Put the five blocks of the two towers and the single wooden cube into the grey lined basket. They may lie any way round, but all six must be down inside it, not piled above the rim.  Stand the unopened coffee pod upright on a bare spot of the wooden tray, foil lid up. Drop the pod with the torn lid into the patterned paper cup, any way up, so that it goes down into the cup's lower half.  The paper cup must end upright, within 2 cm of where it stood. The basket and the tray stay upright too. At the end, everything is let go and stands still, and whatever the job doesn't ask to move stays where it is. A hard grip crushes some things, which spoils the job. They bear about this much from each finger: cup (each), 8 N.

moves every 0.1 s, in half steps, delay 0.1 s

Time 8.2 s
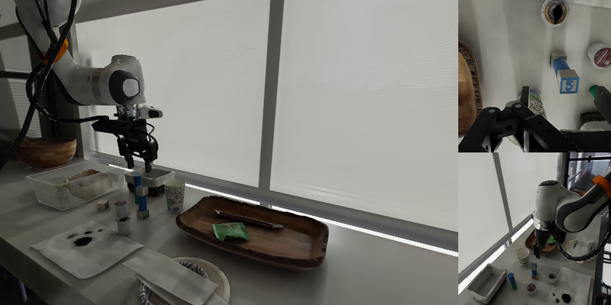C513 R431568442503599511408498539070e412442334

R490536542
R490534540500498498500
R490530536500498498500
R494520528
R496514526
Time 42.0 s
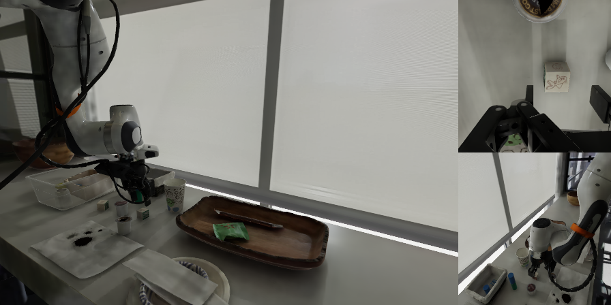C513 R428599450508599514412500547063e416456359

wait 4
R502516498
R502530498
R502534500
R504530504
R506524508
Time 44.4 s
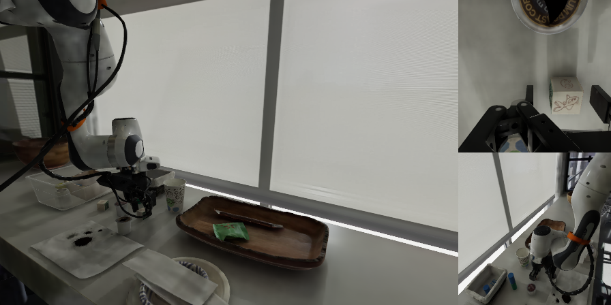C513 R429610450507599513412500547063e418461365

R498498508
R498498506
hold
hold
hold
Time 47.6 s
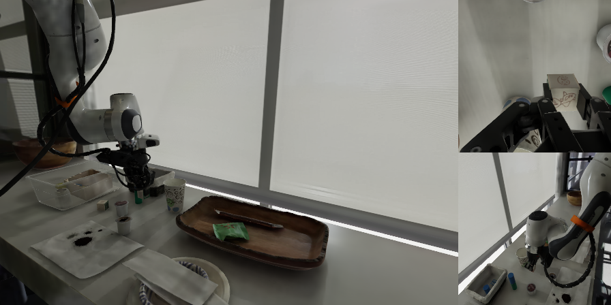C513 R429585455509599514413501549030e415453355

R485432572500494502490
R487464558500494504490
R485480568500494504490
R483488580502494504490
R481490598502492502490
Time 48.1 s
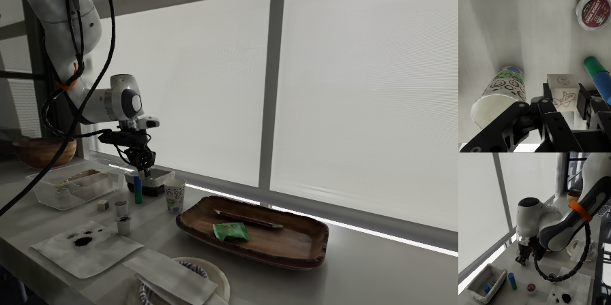C513 R427575467510598517412501547030e414452354

R483494580502492502490
R483496586502492502490
R483498592502492500490
R483496604502492500490
R487498584500492500490
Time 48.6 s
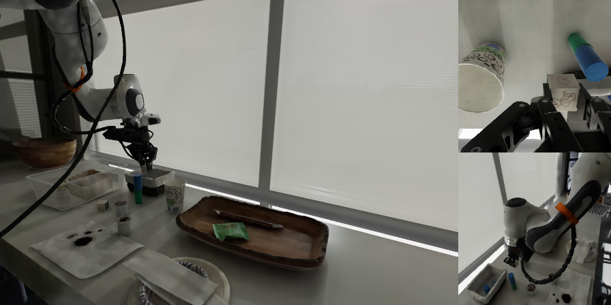C513 R424574481510598520411500546030e414458362

R489500588502492500490
R489500594502492498490
R489500604502490498490
R491500584502492498490
R491506590502492498490
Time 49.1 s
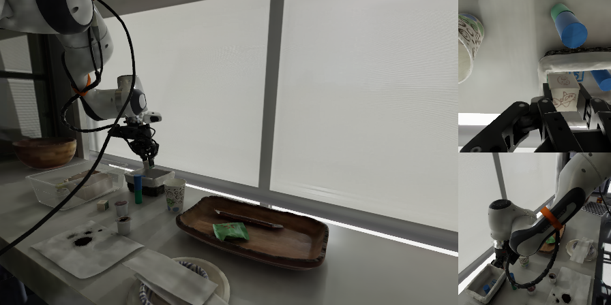C513 R422574494510597522410500543030e413466370

R491508594502492498490
R489510606504490498490
R493508586502492498490
R493522588502494498490
R495532590502494498490
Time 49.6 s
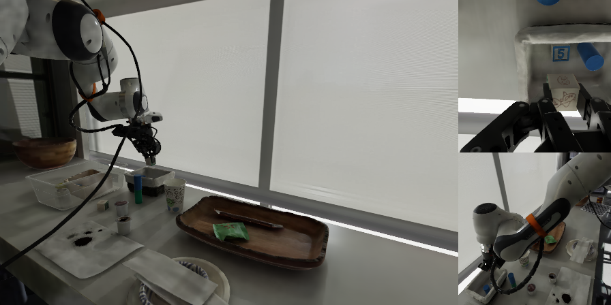C513 R419575506511596524409500541030e412476378

R493540600502494498490
R497562588
R499580574
R503586560
R506584544
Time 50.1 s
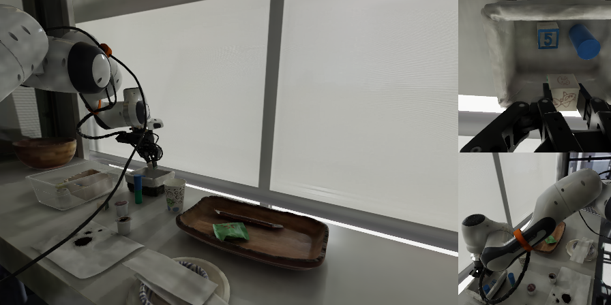C513 R417589518511596524409500541030e411493386

R508572532
R508552526
R508526522
R508506522
R508496520
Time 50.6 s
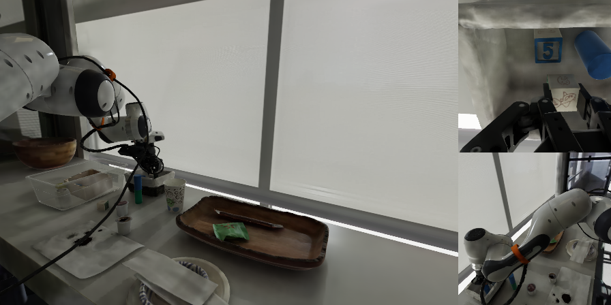C513 R417598520511596524409500541030e411502389

R508494518
R508496514
R506498512
R506514510
R504526506
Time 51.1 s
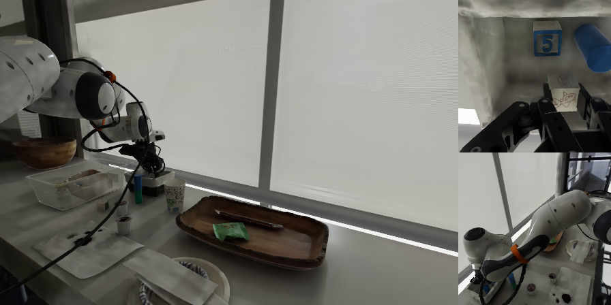C513 R418597521511596525408501539030e411504389

R502530504
R502530502
R502524504
R502520506
R500512508
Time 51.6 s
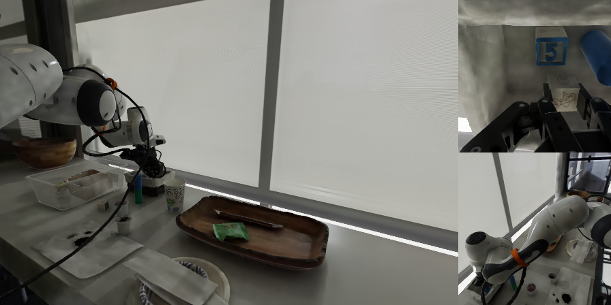C513 R418603521511596524408501539030e411508390

R500512508
R500514508
R500514506
R500510506
R500504506
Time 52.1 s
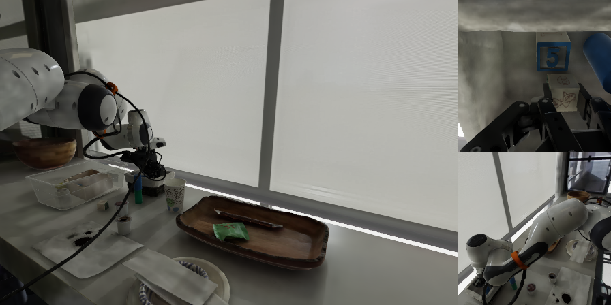C513 R418606521511596524408501539030e411510390

R500500506502500500514
R500498506502500500508
R500498506502500500508
hold
hold
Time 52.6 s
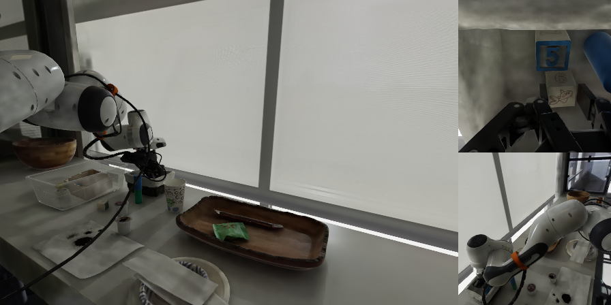C513 R418605521511596525408501539038e410510390

hold
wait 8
R498472498
R498446498
R496408480
R494376458
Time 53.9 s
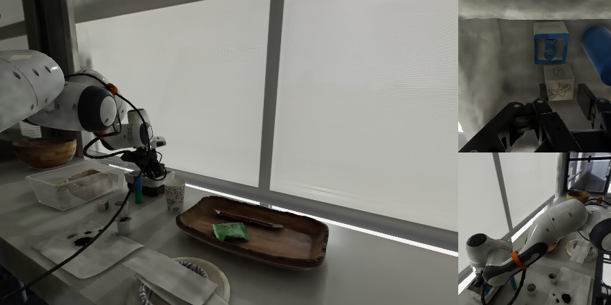C513 R418599524512595527408500539038e410504389

R491374412492500502509
R487382370488500504509
R489422376488502504517
R489448366488502506511
R489468364488502506508
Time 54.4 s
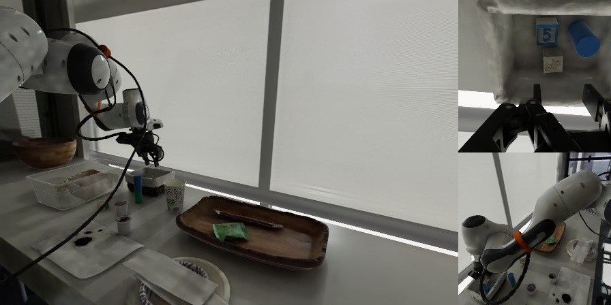C513 R417581515511596526407501538058e411487383

R487474358488502506500
R487478380490502506500
R483478378492502506508
R479480374494502506508
R477482368494502506506
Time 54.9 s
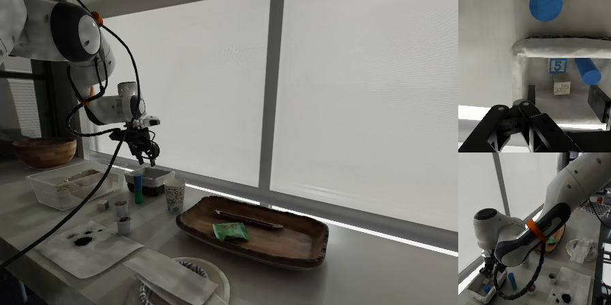C513 R417579498510597521407501538066e411471374

R479484386494504504500
R481500396494504504500
R483514410
R483522420
R487516436
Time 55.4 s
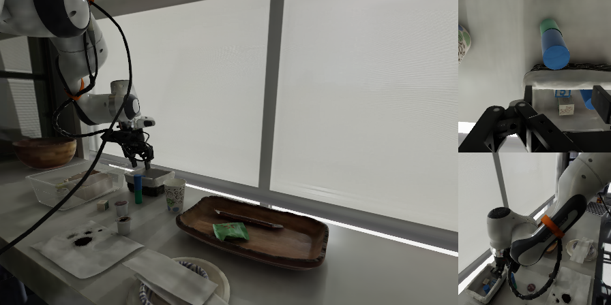C513 R415581487509598519408501538066e411464368

R491504450
R492494460
R494490466
R494492468
R494500472
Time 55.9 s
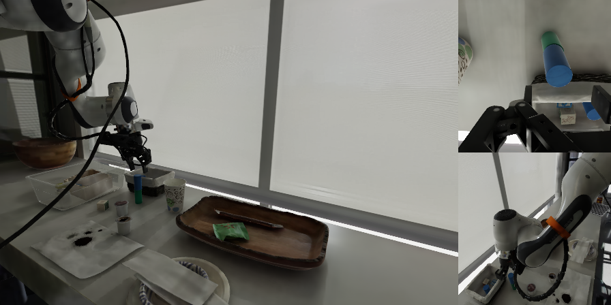C513 R414580483508598519408500539066e411462367

R496516482
R498528492
R500532500
R502532506
R504526510
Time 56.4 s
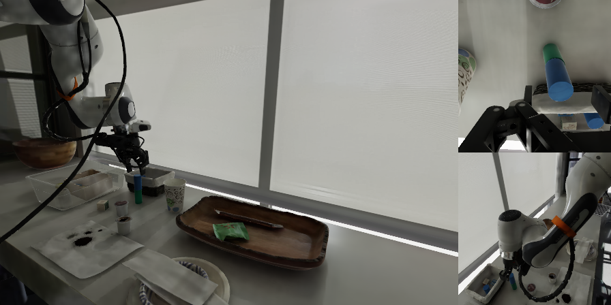C513 R413582479508598518408500540066e411460365

R504528514
R504530516
R504534516
R504534516
R504528516
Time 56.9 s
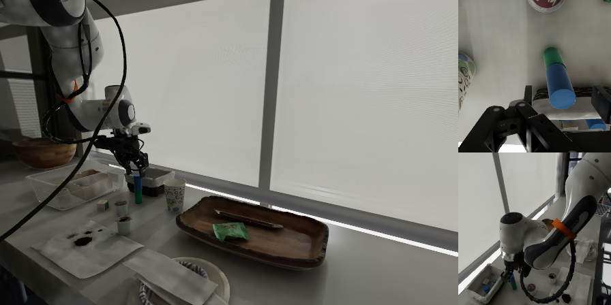C513 R413585479508598518408500540066e411461365

R504524518
R506518518
R506516518
R506516518
R506516518
R506514518
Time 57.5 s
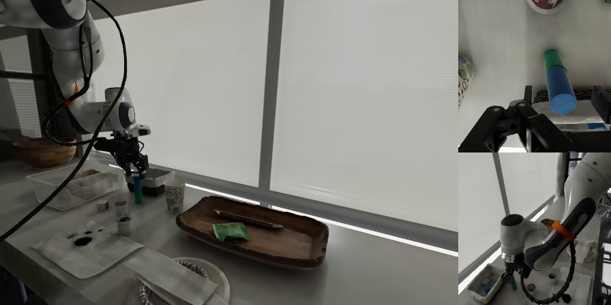C513 R413586479508598518408500539066e411462367

R506510518
R504506514
R502502510
R500498504
hold
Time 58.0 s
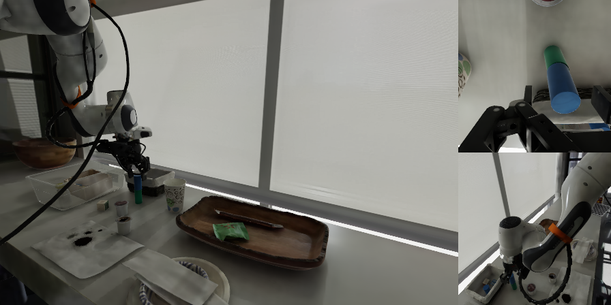C513 R414588481508598519408500539066e412464368

R498496498
R498498496
R498498494
R498498494
R498498494
R500498494
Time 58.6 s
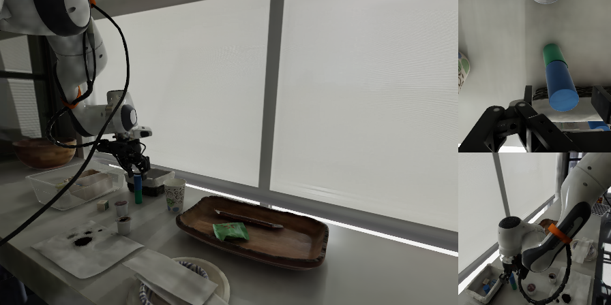C513 R414588482508598519408500539066e411464368

R500498494
R500498494
R500498494
R500498496
R500498496
R500498496
hold
R500498498500500500460
R500498498500500500460
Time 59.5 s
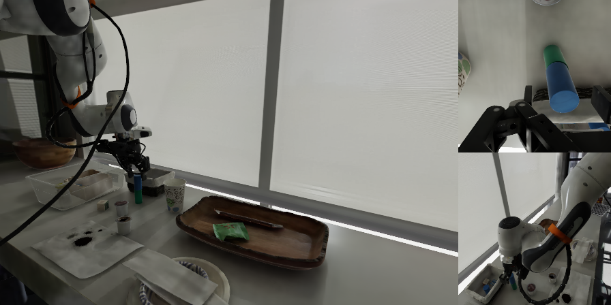C513 R414588481508598518408500539057e411464368

R500498498500500500460
R500500498500500500460
R500500498500500500460
R500500498500500500467
R500502498500500500470
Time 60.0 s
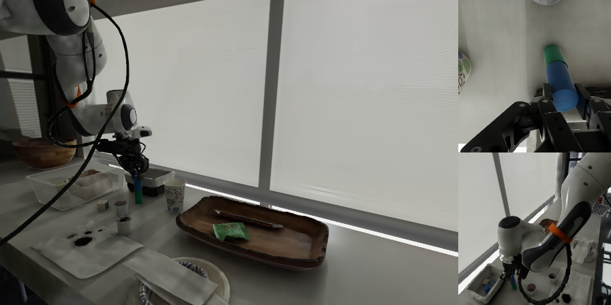C513 R414587481508598518408500539029e411464368

R500500498500500500470
R500500498500500500470
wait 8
R500474502
R500448502
R508418526
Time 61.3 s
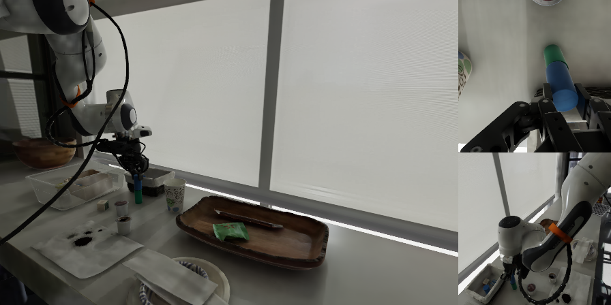C513 R414586481509598519408501539029e411463367

R515398548
R521420576
R525454594
R527490604500496504490
R521516588500496506490
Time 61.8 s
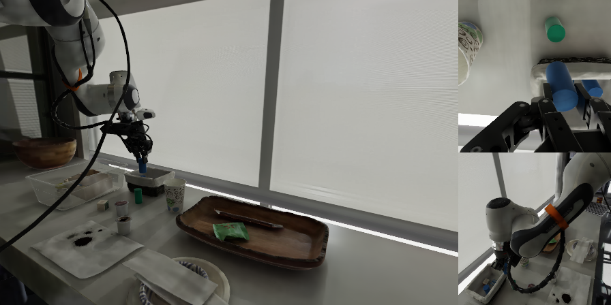C513 R418570490511598519409502541029e411463367

R525536594500496506490
R527544600498496506490
R531544610498496506490
R525536594500496506490
R523548592500498506490
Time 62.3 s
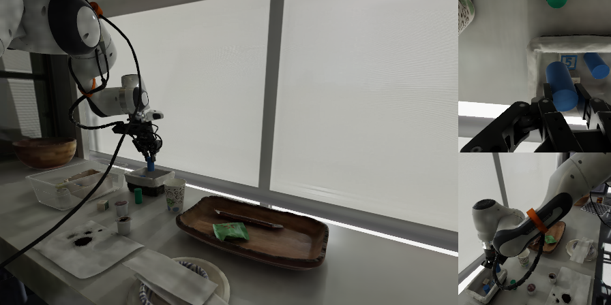C513 R422574503511598519408503540029e413474376

R523562590500498506490
R525570594500498506490
R521582582502496506490
R517586566502496506490
R513574550502496506490
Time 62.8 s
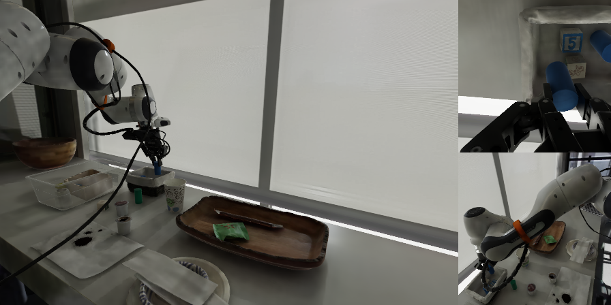C513 R426584513510598518408502540029e414489384

R510550536502498506490
R508526528
R506510522
R504506518
R504508514
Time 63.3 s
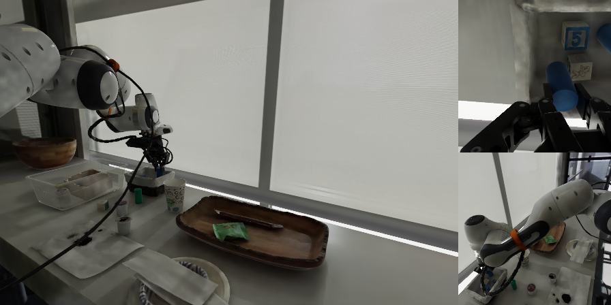C513 R426589516510598518408502540029e414498387

R504508514
R506516514
R506520512
R506520508
R504520508
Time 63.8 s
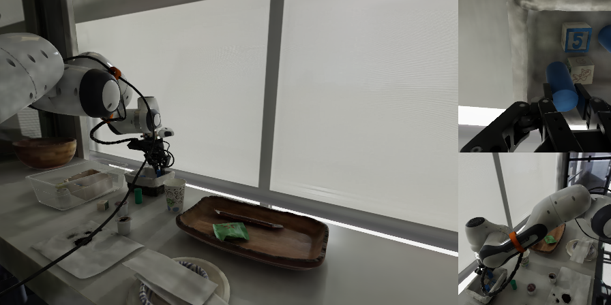C513 R426594517508598517408501539029e414502388

R504516508
R502512508
R502506510
R502504510
R502506510
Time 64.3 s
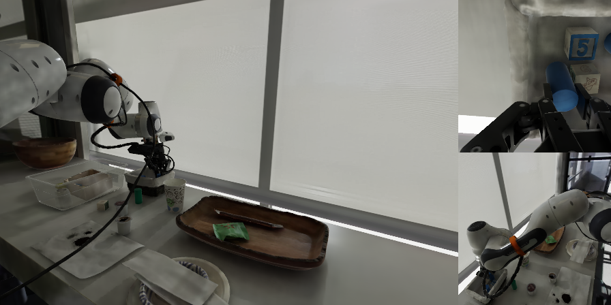C513 R426598516508598516408501539029e414505389

R502506510
R502502510
R502498512506500498490
R502494512506500498514
R502492512506500498508
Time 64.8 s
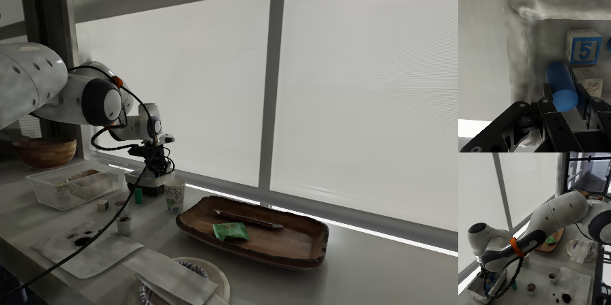C513 R426600516508598516408501539033e414507389

R502492512506500498508
R502492510
R502494508
R502496502
hold
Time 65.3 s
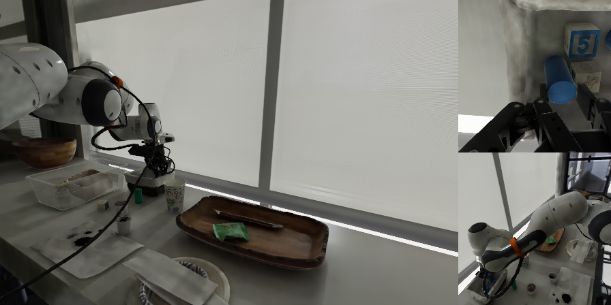C513 R427599518508598519408500539037e414507389

hold
R500500496
R500500494
R500500494
R500500496
R500498496
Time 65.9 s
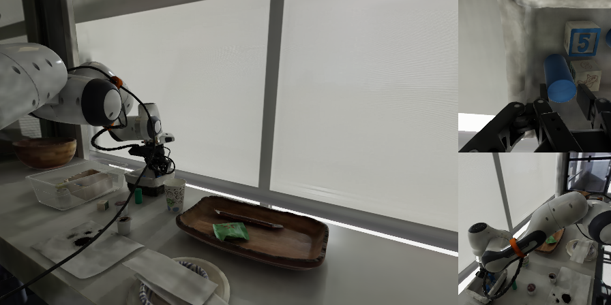C513 R427599518508598519408500539037e414507389

R500496496
R502496496
R502496496
R502496498
hold
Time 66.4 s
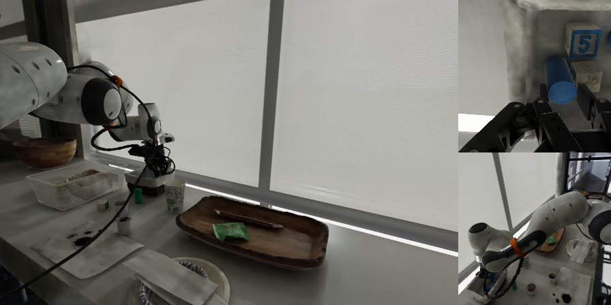C513 R427599518508598519408500539037e414506389

hold
hold
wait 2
R500474500
R500446500
R496406486
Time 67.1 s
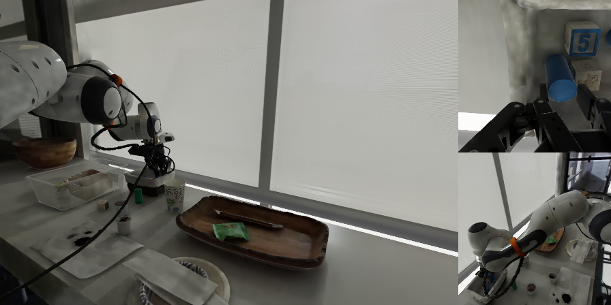C513 R427596519509598520408500539037e414503388

R490378470
R481402438498500500510
R471436410498500500510
R463472392500500500507
R471494406
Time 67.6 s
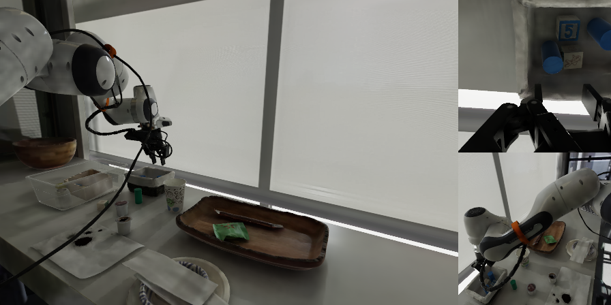C513 R424580511509597522408500540047e413485382

R471510404502498498511
R471518406506498498511
R469524402508498496508
R473518418506500496500
R473522420506500496507
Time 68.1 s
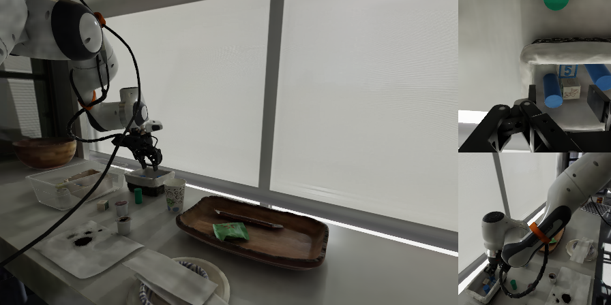C513 R419585497511596525408500539058e412472375

R473524422506500498507
R471532422506500498505
R477524440
R482528456
R486528472
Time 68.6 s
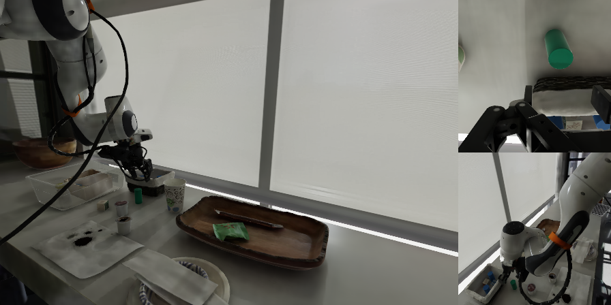C513 R415592484512596527408500540066e409466370

R488532482
R490522492
R492510504
R494502512
R496498516
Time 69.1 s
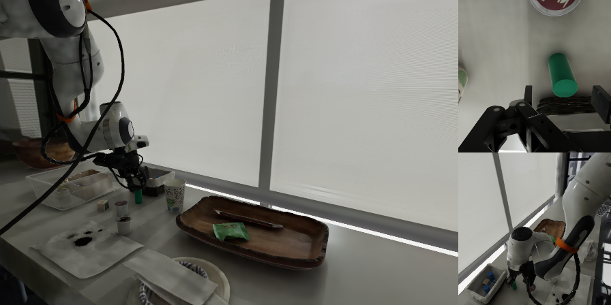C513 R414596479512596527408500540066e408465370

R496496518
R496496516
R496498516
R498510514
R500518512
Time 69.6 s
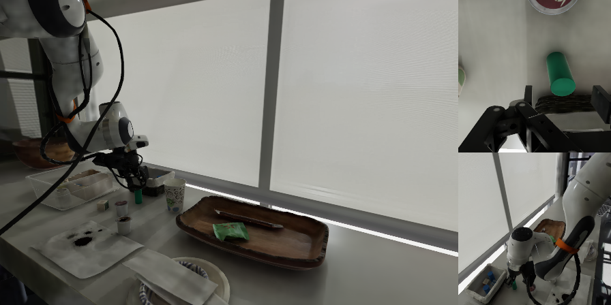C513 R414596480512595528408500539066e408465370

R500526512
R502532512
R502526512
R502526512
R502524514
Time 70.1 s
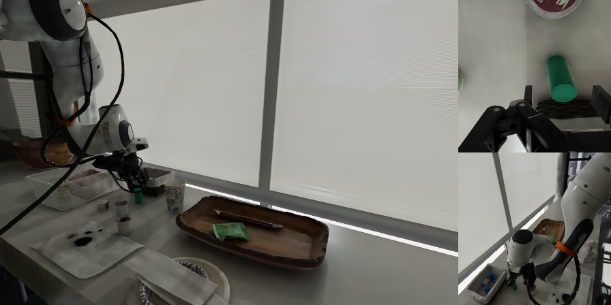C513 R414599480512595528408500539066e408467371

R500526514
R500526514
R500520514
R500516512
R502510512
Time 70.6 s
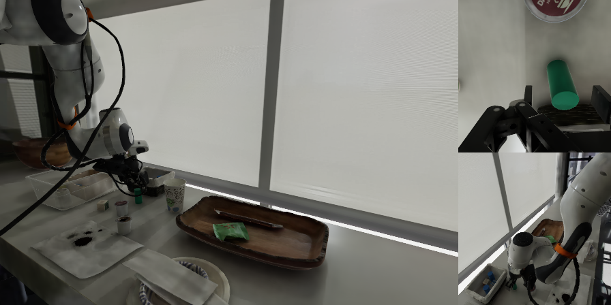C513 R414601480512595528408500539066e407468372

R502508512
R502508512
R502508512
R502510510
R500508508
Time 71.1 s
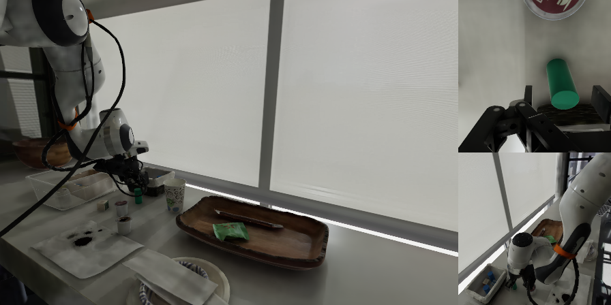C513 R414602481512595528408500539066e407469373

R500506504
hold
hold
hold
hold
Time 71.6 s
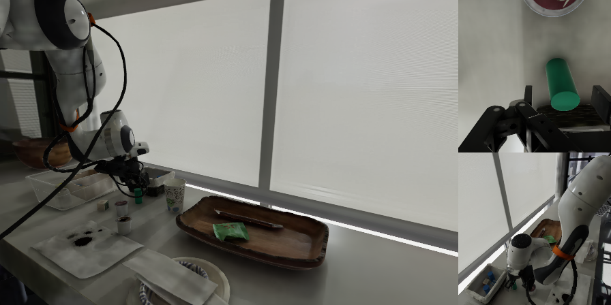C513 R414603482512595528408500539066e407470374

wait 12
R500498498500500500460
R500498498500500500460
R500498498500500500460
R500498498500500500460
R500498498500500500460
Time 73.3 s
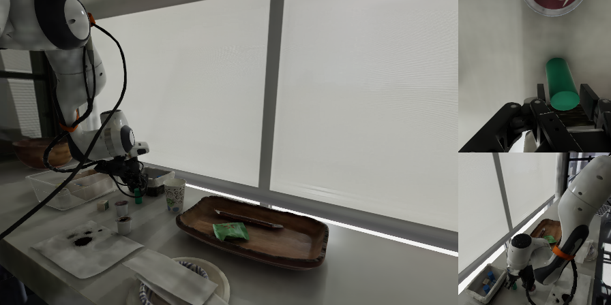C513 R414603482512595528408500539032e407470374

R500498498500500500467
R500498498500500500471
R500498498500500500471
R500498498500500500471
hold
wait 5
